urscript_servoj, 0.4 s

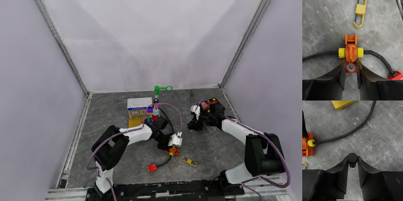R joints 1 87 49 -17 -48 -47, 335 -190 104, 36 76 -54, 90 -43 -1, 20. L joints -47 110 68 -26 40 56, 216 -50 47, -26 -67 -70, -93 36 0, 24. Camera -123 67 893, 65 -2 -76, -5 -100 -2
servoj([0.0144, 1.5252, 0.8550, -0.3030, -0.8360, -0.8212]) # right
rq_move(195) # right
servoj([-0.8130, 1.9116, 1.1928, -0.4501, 0.6904, 0.9821]) # left
rq_move(184) # left

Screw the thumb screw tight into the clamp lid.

rq_move(255) # right
servoj([-0.8081, 1.9075, 1.1502, -0.3730, 0.7136, 0.9777]) # left
rq_move(255) # left
